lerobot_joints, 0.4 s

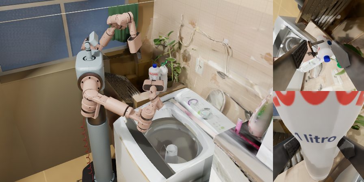R joints -15 60 6 -94 130 16 -54, 475 8 628, 24 95 -18, 97 -24 0, 76. L joints -59 109 12 -44 -143 104 143, 351 27 794, 17 -3 -98, 47 88 6, 56. Camera 115 -1554 1603, 11 82 -56, 99 -14 0
{"right_j1.pos": -15.1, "right_j2.pos": 59.6, "right_j3.pos": 5.6, "right_j4.pos": -94.0, "right_j5.pos": 129.9, "right_j6.pos": 15.8, "right_j7.pos": -54.5, "right_grip.pos": 93, "left_j1.pos": -59.3, "left_j2.pos": 109.0, "left_j3.pos": 11.8, "left_j4.pos": -44.1, "left_j5.pos": -143.3, "left_j6.pos": 103.5, "left_j7.pos": 142.7, "left_grip.pos": 68}

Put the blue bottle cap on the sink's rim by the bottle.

{"right_j1.pos": -14.3, "right_j2.pos": 59.0, "right_j3.pos": 6.5, "right_j4.pos": -98.5, "right_j5.pos": 129.1, "right_j6.pos": 19.8, "right_j7.pos": -57.6, "right_grip.pos": 43, "left_j1.pos": -59.1, "left_j2.pos": 108.8, "left_j3.pos": 12.0, "left_j4.pos": -44.4, "left_j5.pos": -143.2, "left_j6.pos": 103.3, "left_j7.pos": 142.4, "left_grip.pos": 67}
